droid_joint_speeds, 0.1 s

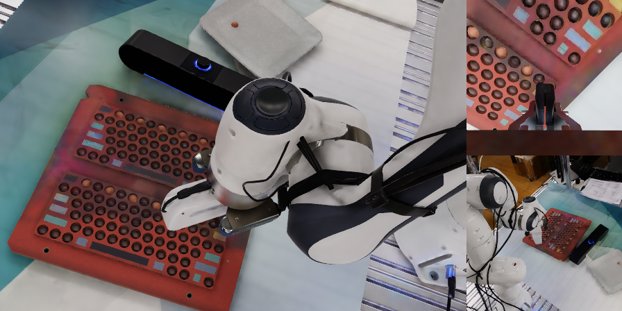R joints 34 6 -12 -157 4 162 111, 370 139 49, 0 1 -100, -76 -66 0, 0. Camera 385 415 733, 1 -50 -87, -93 -31 18

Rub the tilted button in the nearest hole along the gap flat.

[0.02, 0.05, 0.01, -0.04, 0.03, 0.11, -0.03, 1.00]
